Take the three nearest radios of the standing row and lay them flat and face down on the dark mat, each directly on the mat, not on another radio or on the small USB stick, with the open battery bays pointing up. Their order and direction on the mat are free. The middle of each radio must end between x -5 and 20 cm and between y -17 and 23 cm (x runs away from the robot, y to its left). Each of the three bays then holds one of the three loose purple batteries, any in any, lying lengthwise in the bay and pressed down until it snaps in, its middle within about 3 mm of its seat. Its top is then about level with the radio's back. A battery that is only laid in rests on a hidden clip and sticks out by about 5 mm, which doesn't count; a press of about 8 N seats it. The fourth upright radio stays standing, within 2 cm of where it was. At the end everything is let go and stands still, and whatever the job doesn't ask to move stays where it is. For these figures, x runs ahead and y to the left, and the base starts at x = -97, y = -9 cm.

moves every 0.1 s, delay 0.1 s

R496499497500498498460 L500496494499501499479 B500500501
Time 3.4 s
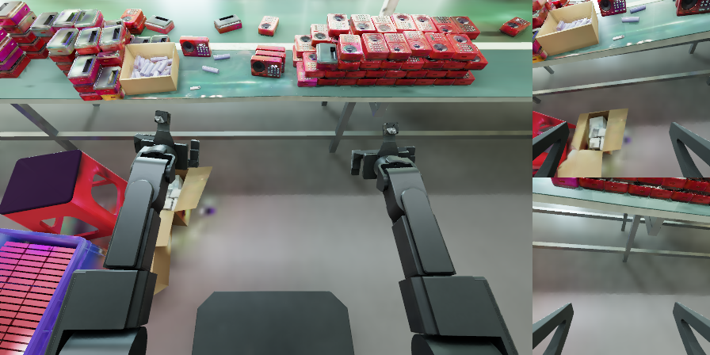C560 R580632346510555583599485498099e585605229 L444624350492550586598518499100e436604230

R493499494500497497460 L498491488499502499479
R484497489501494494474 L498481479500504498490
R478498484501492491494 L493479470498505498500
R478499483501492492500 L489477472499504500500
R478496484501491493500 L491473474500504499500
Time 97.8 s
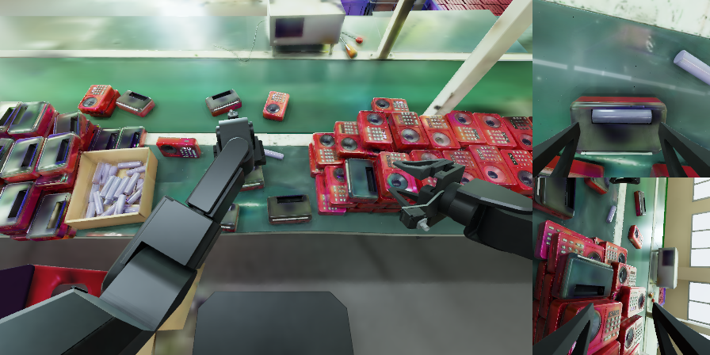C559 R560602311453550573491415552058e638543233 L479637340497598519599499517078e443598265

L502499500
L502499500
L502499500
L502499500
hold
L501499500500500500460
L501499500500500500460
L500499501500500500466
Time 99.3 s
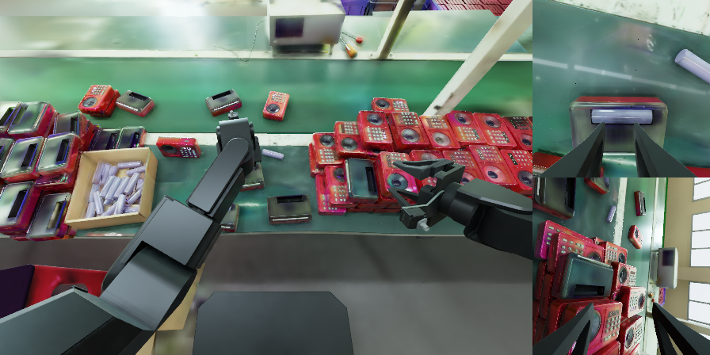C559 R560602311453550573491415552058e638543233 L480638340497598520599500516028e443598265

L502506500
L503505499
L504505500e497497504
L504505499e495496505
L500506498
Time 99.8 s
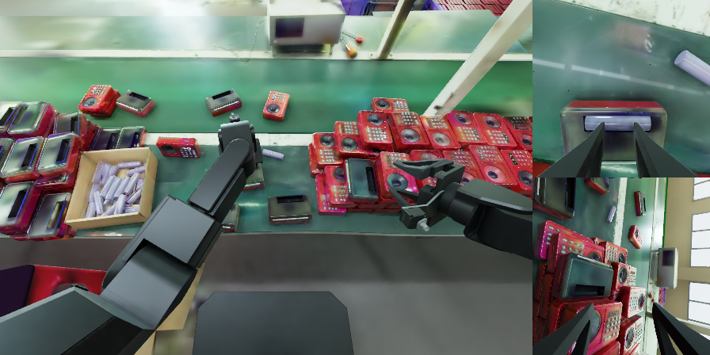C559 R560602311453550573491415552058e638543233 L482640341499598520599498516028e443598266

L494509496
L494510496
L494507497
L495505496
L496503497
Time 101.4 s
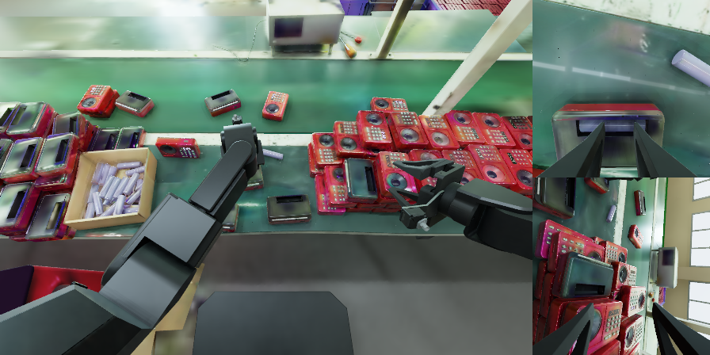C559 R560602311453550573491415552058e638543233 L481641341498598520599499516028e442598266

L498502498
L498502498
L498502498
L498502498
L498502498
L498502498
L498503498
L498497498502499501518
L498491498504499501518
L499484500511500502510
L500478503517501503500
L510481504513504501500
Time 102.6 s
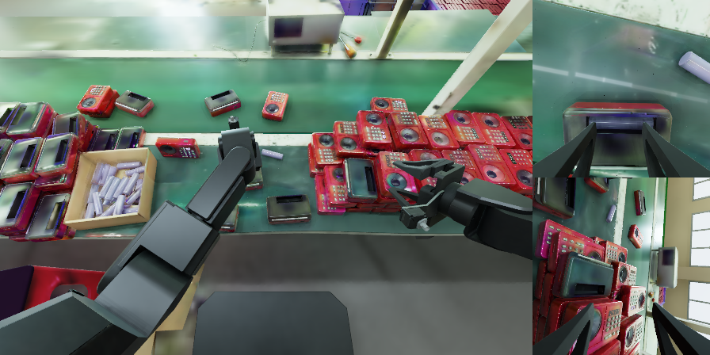C559 R560602311453550573491415552058e638543233 L478640340494595531598501517045e441599264

L515484508507506499500
L520487515505510498500e498492515
L524487520505514498500e497489520
L523485526506516501500
L524489526505516500500
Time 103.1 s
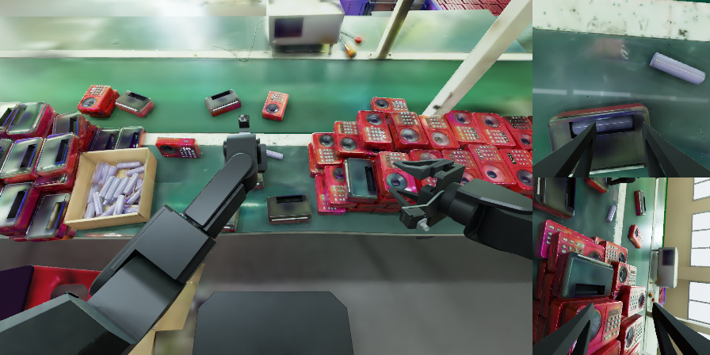C559 R560602311453550573491415552058e638543233 L486638344502593538600499498045e439598265

L525493523505516500500
L521493520504514500500
L517492516503510500500
L514493515503507500500
L514495513503507499500
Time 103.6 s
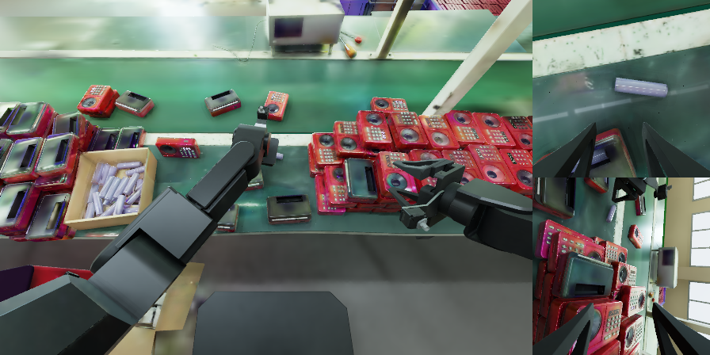C559 R560602311453550573491415552058e638543233 L494639350510591540597499477045e439595271

L514495512502506500500
L514493511502504500500
L515492512503504499500
L514491509502504498500
L515492508502503499500
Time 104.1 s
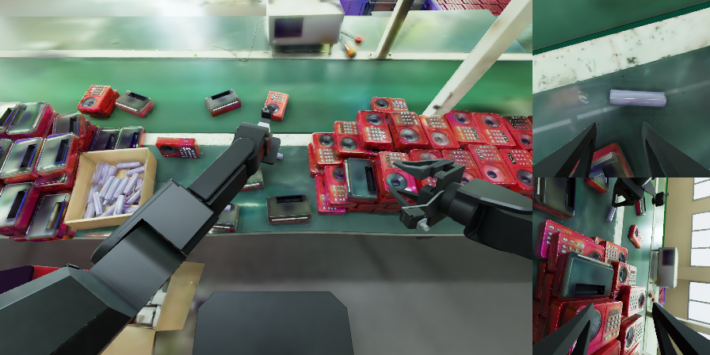C559 R560602311453550573491415552058e638543233 L495641353512591540596500470045e439593274

L516492509502503499500
L517492508502503499500
L517490507502503498500
L516488506502503498500
L514487507502502498500
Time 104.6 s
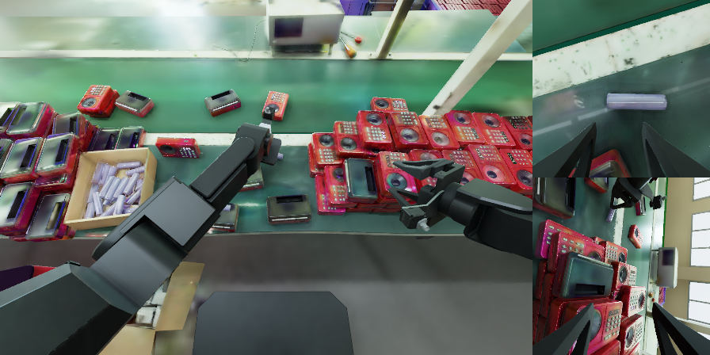C559 R560602311453550573491415552058e638543233 L496642353513591540595501468045e440592275

L514487507502501498500
L514488506502501499500
L512490504
L507495502
L501497501
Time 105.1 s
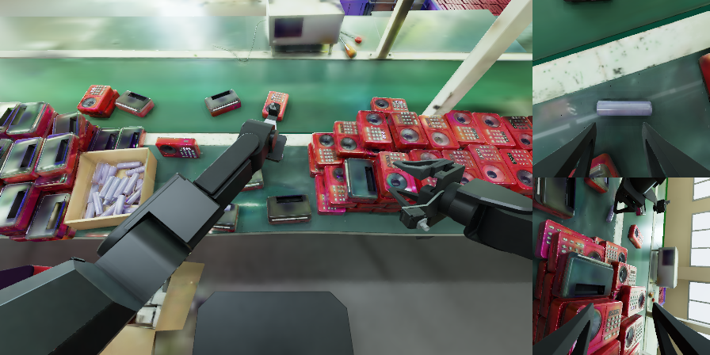C559 R560602311453550573491415552058e638543233 L499640355515590541594500467045e442592276

L500498501
L501498501
L500498501
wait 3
L503501502500500500533
L504503504500500500533
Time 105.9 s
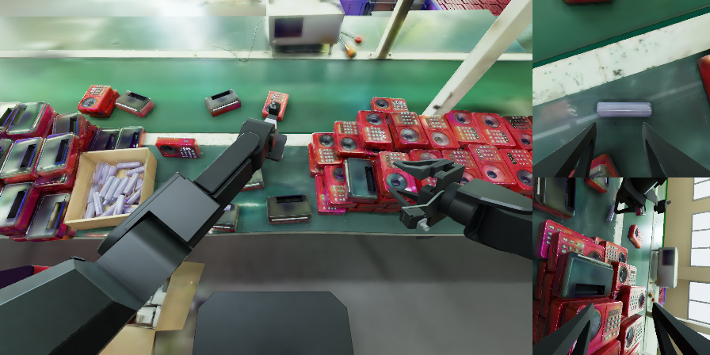C559 R560602311453550573491415552058e638543233 L499640355515590541594500467059e442591277

L506505506500500500519
L506507506
L503510503
L500510501
L498510499
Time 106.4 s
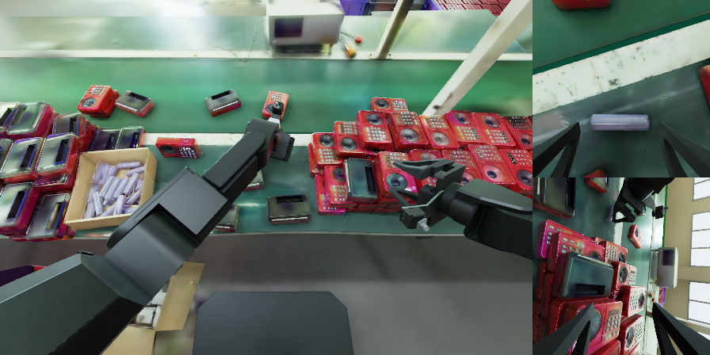C559 R560602311453550573491415552058e638543233 L501643358514590542594500467077e445591278

L499508499
L501507499
L501508499
L501507499
L500504499
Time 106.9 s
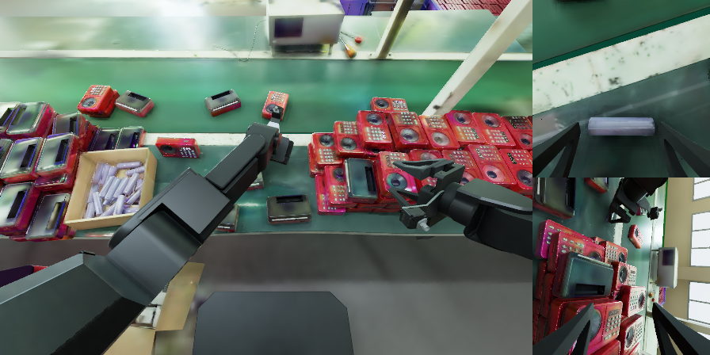C559 R560602311453550573491415552058e638543233 L501646358514590542594501467077e446590278

Le497497503
Le497497503
L497500501
L496500500
L496501500
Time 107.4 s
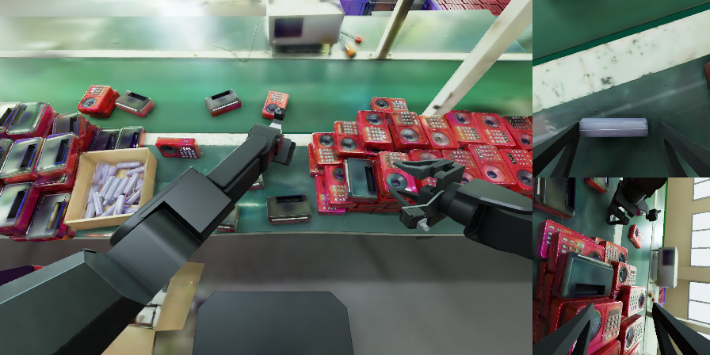C559 R560602311453550573491415552058e638543233 L503646357515590542594500466077e446590279

L497501500
L497501500
L497501500
L497500500
L497500500
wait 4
L501499500500500499460
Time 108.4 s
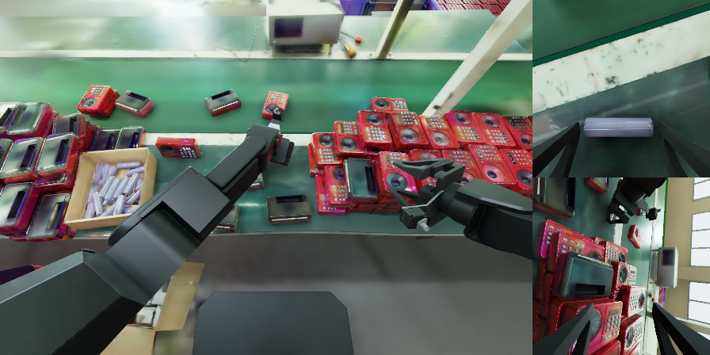C559 R560602311453550573491415552058e638543233 L502646357515590542594500467077e446590279

L501499500500500499460
L500499500500500500460
L500499500500500500460
L501499500500500500460
L501494496
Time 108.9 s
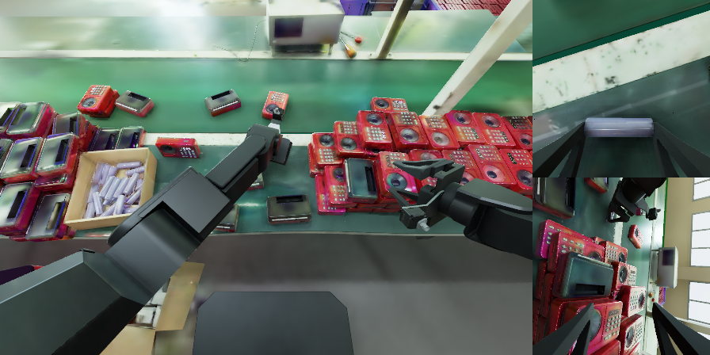C559 R560602311453550573491415552058e638543233 L502646357515590541594500467065e445591278

L502490492500499500490
L506478482502497500490
L509473470502496501490
L515476464502496500490
L516480466503494501490
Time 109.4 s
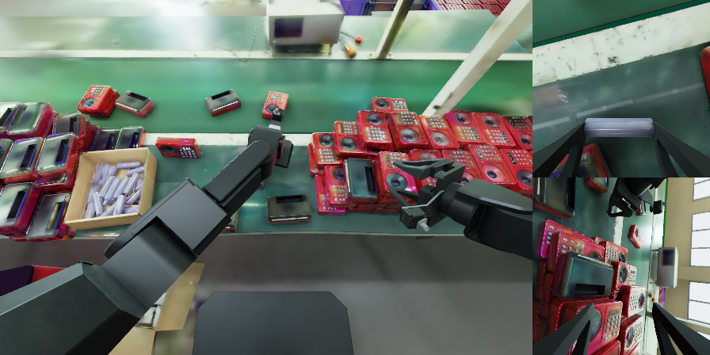C559 R560602311453550573491415552058e638543233 L502639348507591542597503476065e445594273

L516484465502494501490
L519488462501494500490
L522488462502494500490
L523488461502494500490
L519491472501496499490e510504492
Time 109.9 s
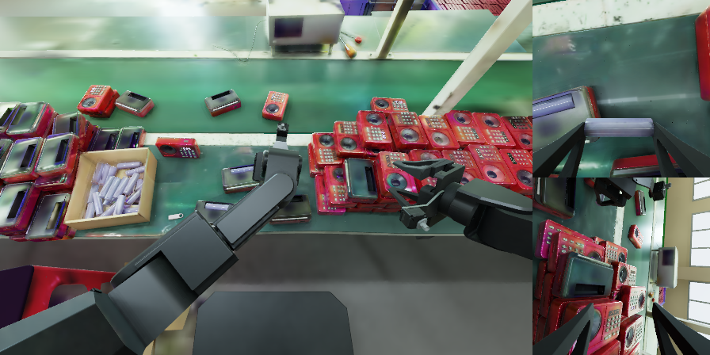C559 R560602311453550573491415552058e638543233 L503635331493589544599511492065e447599264

L518492475500497498490e509502494
L513491477501496501490
L514490478502495500490
L517495475500497498490
L514494481500498499490
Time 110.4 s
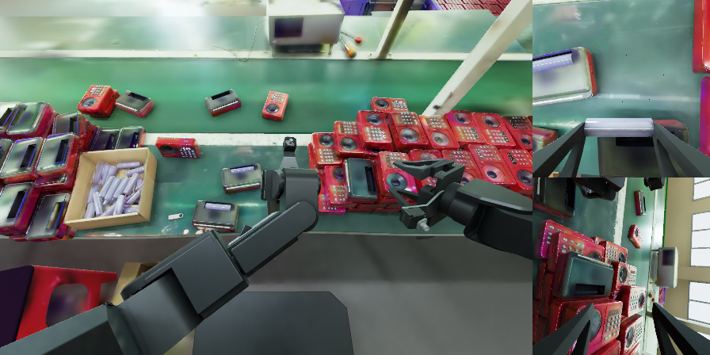C559 R560602311453550573491415552058e638543233 L506634319488589543599513501065e451601260

L510493488
L512496491501499498490
L512497491501498498490
L513499490500498499490
L512500491e516503487
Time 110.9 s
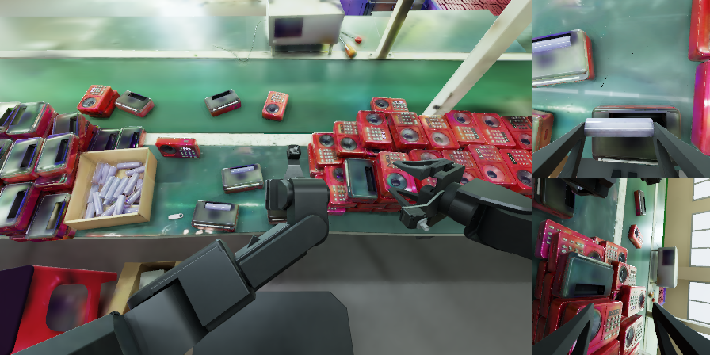C559 R560602311453550573491415552058e638543233 L508633316486589544599513506065e454602256

L510501493e514503486
L508504494
L505503502
L504502502
L504499500
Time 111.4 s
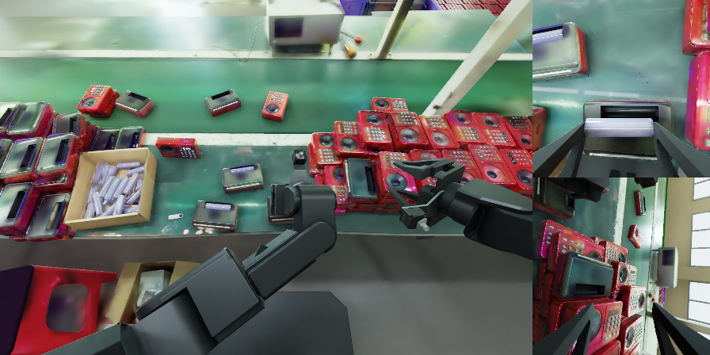C559 R560602311453550573491415552058e638543233 L510635314485588544599514505065e457603253

L505498499
L504498500
L504498500
L505497500
L504498500
L502499500
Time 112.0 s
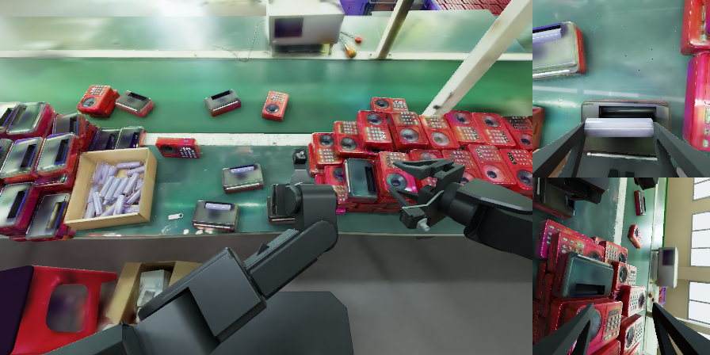C559 R560602311453550573491415552058e638543233 L511635314486589544599513506065e458603253

hold
hold
L497503502500499500490
L494507505
L494506504
L496505503
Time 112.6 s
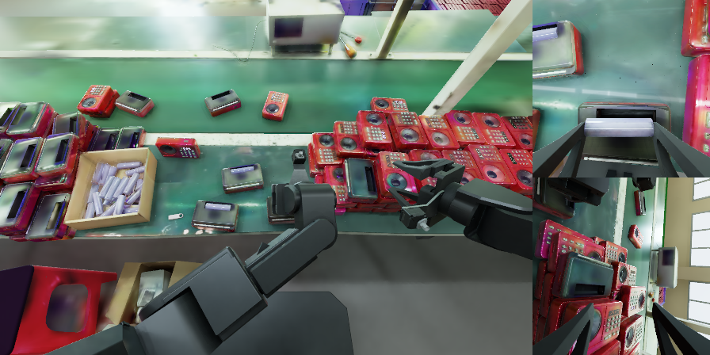C559 R560602311453550573491415552058e638543233 L510637315486589543599512506065e458603253

L498506504
L498506503
L500503503
L504501502
L506500501
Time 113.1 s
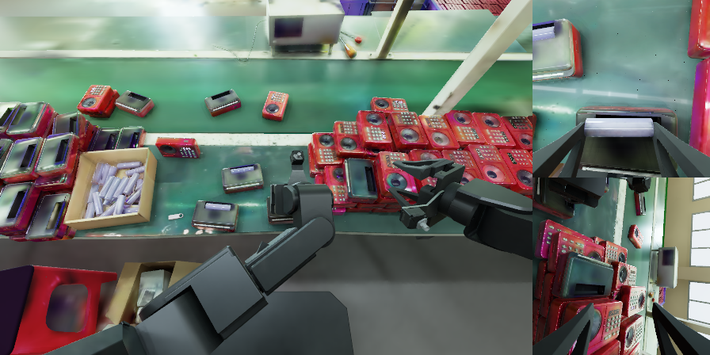C559 R560602311453550573491415552058e638543233 L510639316485589544599513507065e458603253

L506500501500500499490
L505500502500500497490e500497506
L503502501500500495490e494498504
L499503501502501494490
L497501499502501497490
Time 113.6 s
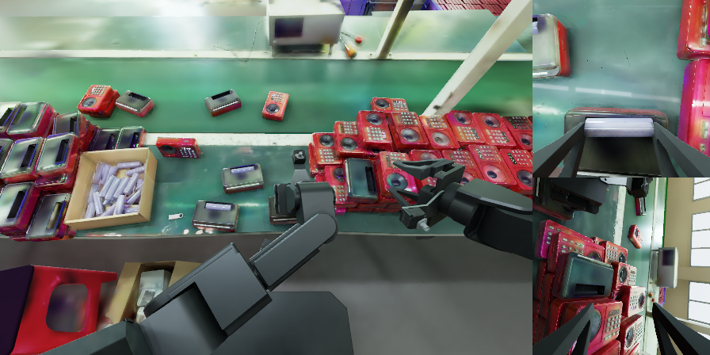C559 R560602311453550573491415552058e638543233 L514640317492590543600505507065e459603254

L495499499
L497499499
L496499499
L496499499
L496499499
L497499500
L498499500
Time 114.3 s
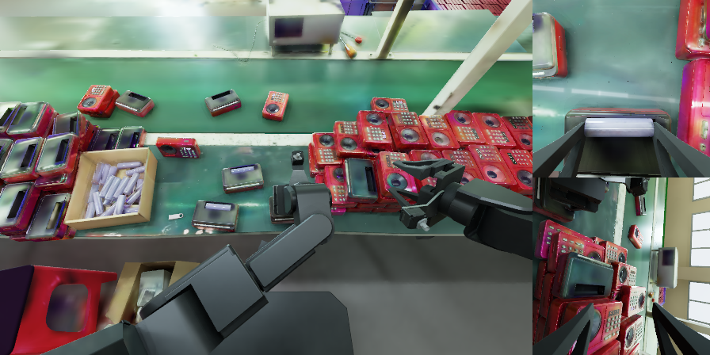C559 R560602311453550573491415552058e638543233 L513640317493590544600504507065e458603254

L498499500
hold
hold
hold
hold
L499498500500500500515
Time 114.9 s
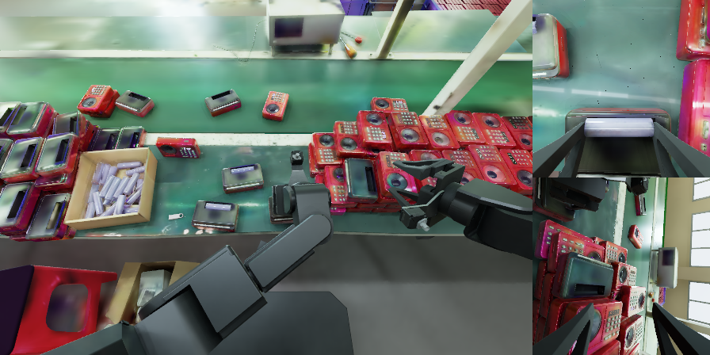C559 R560602311453550573491415552058e638543233 L513640317493589544600504507065e458603254

L499497500500500500515
L501494501492500498513
L503492501485500495500
L503489507485499494500e496488529
L502488509485498494500e495486532
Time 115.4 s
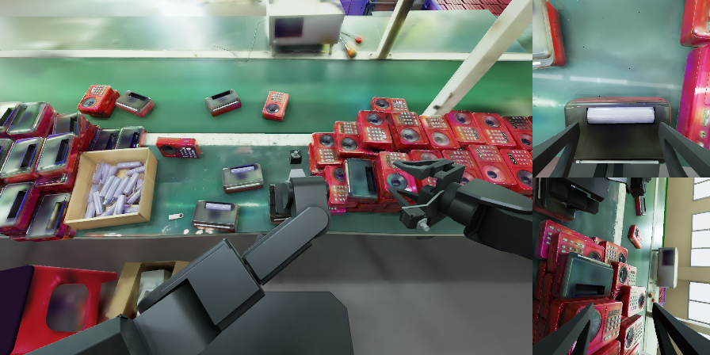C559 R560602311453550573491415552058e638543233 L513639314498597525600500506078e457602257

L499490510494500499500
L502497504
L503503498
L503503497
L503502497
L503502497
L503501498
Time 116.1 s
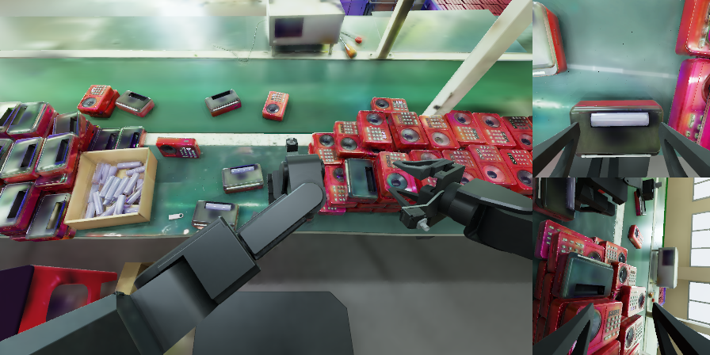C559 R560602311453550573491415552058e638543233 L512636317499598521600500507078e455599264

L502500499
hold
hold
hold
L501499500499500499460
L501499500499500499460
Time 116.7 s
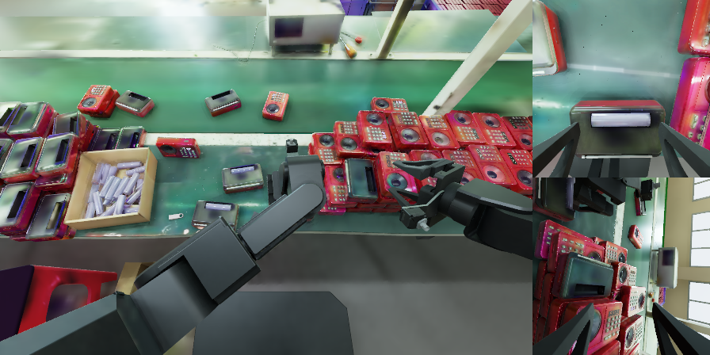C559 R560602311453550573491415552058e638543233 L512637317499598521600500507063e455599264

L501499500500500500466
L501499501500500500486
hold
L501498501
L501498501
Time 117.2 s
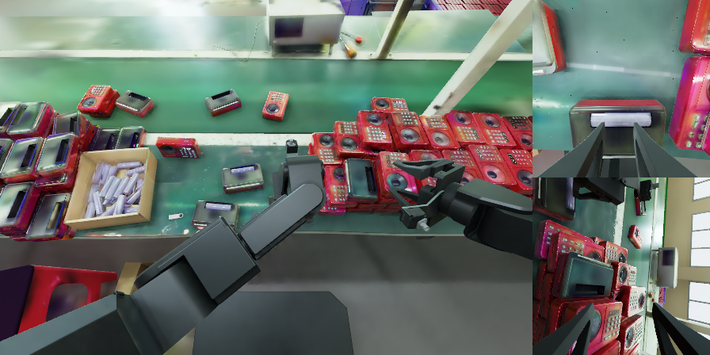C559 R560602311453550573491415552058e638543233 L512637317499598520600500507028e456599264

L501498501
L502502501
L503506500
L502506499
L500507498e496496507
L499509498e494495509
L496505502501501502500
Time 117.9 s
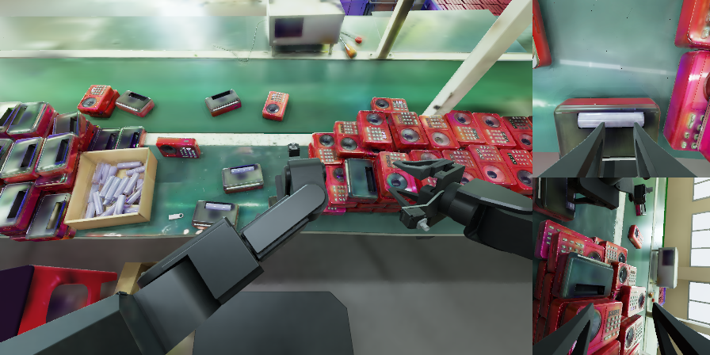C559 R560602311453550573491415552058e638543233 L516640316501598519600498506028e456599265

L491506503
L491508502
L491510500e491496508
L491508500e491495509
L489506500500502504500
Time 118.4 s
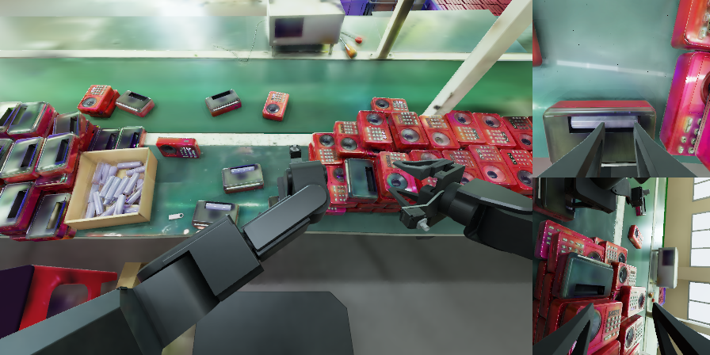C559 R560602311453550573491415552058e638543233 L516641317502598520600497507028e456598267

L492504499
L493504499
L493504499
L493504499
L493504499
L493503499
L493503500
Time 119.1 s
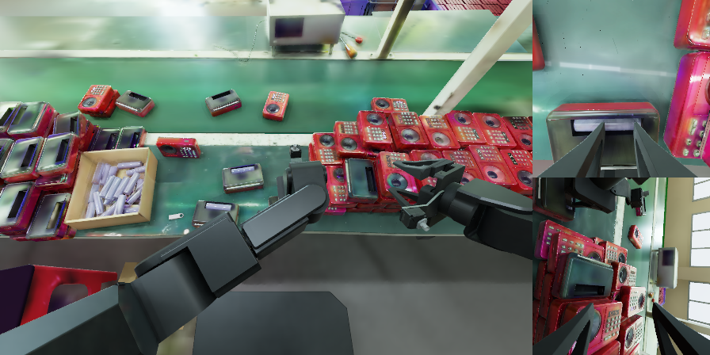C559 R560602311453550573491415552058e638543233 L516641317501598520600498506028e455597268

L493503500
L493503500
L493503500
L494503500
L494503499
L494503500
L494503500
L494503500
L494498500502499502518
L494492500504499502518
L496485501511499501510
L501478502518500500500e492499500
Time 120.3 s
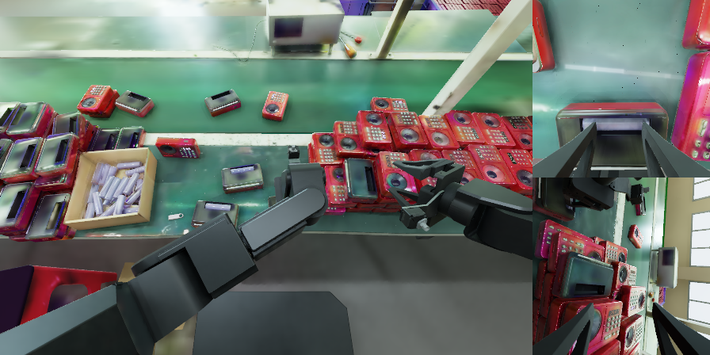C559 R560602311453550573491415552058e638543233 L511640318496596527600502508045e452597268

L504479495511503497500e489498502
L499480495505505497500
L482474496506505497500
L471466493509508498500
L464461490510510497500
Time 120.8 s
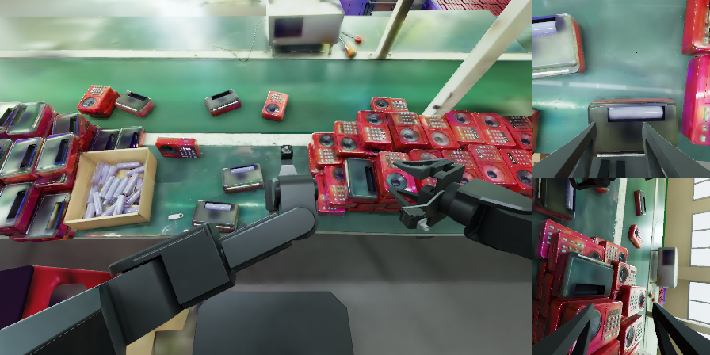C559 R560602311453550573491415552058e638543233 L503632314498592540600502502045e440596267

L464458488510510496500
L467459486509510496500
L471461485508510496500
L482470488506507496500
L492478492505504496500
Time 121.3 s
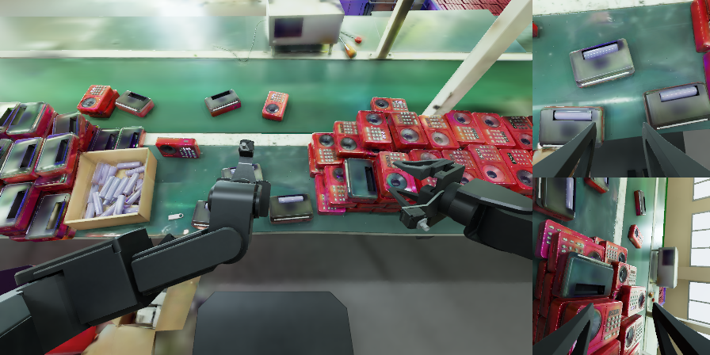C559 R560602311453550573491415552058e638543233 L483618310504586552599502488045e417591264

L502487495502503497500
L506491497501502497500e500497503
L505493500
L505494500
L505492502
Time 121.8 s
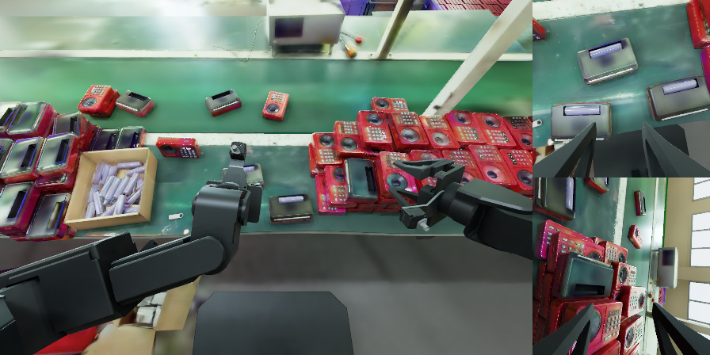C559 R560602311453550573491415552058e638543233 L483617308507585552599501485045e413590263

L505492502
L504493502
L503495501
L503497500
L502498500
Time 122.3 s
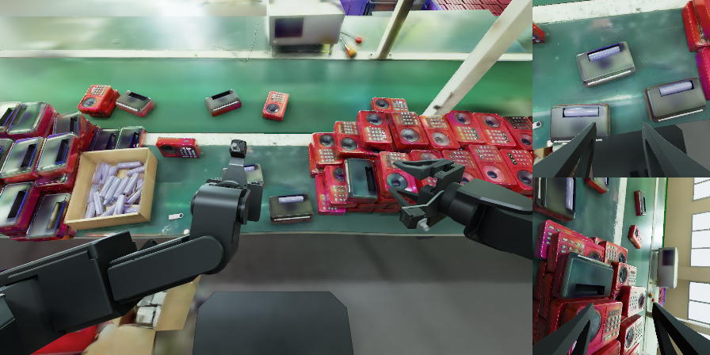C559 R560602311453550573491415552058e638543233 L483615308508585553599500485045e413590264

hold
hold
hold
hold
hold
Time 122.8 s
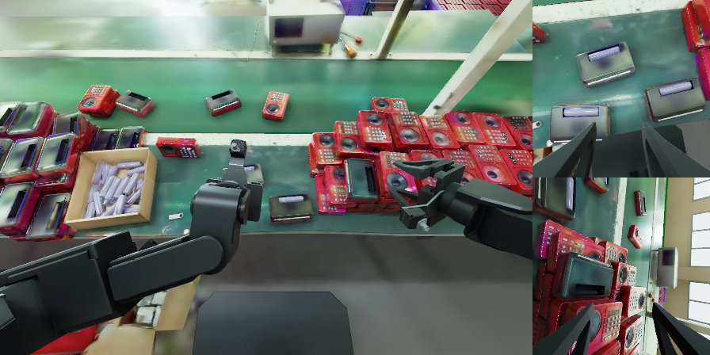C559 R560602311453550573491415552058e638543233 L483615308508585553599500485045e413590264

hold
hold
hold
hold
hold
